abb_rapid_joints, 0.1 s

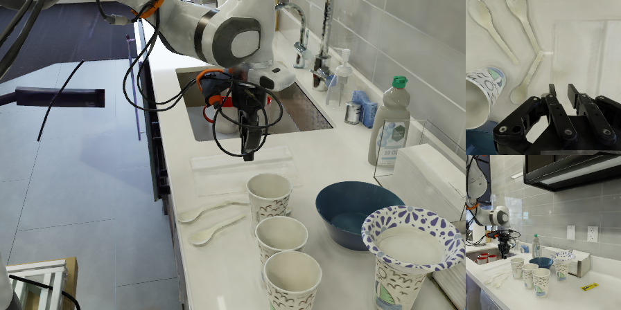R joints 13 12 19 -118 -6 128 38, 493 297 103, -2 -1 -100, 2 100 -1, 26. Camera 279 -581 639, 17 84 -51, 98 -20 0
MoveAbsJ [12.5,12.1,19.2,-118.0,-5.9,128.4,37.7], vmax, fine, tool0;
g_MoveTo 25.9;

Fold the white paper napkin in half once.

MoveAbsJ [12.7,16.9,18.5,-122.2,-9.1,138.2,40.1], vmax, fine, tool0;
g_MoveTo 26.5;
